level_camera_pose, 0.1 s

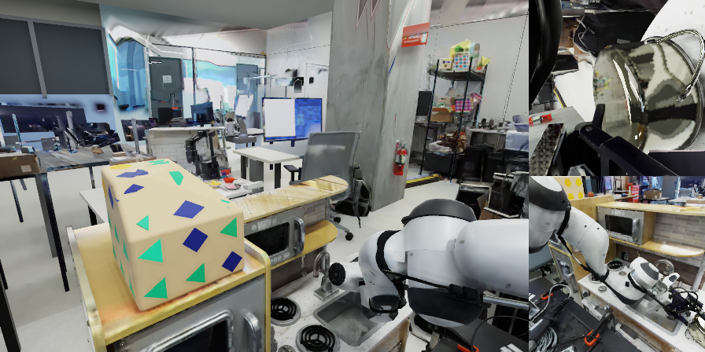R 453 695 952, 69 50 53, -39 87 -31, 84. Camera 737, 0 27 96, 100 0 0
R613674488569550553461587469084

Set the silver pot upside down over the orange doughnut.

R611669486571550550459587472084
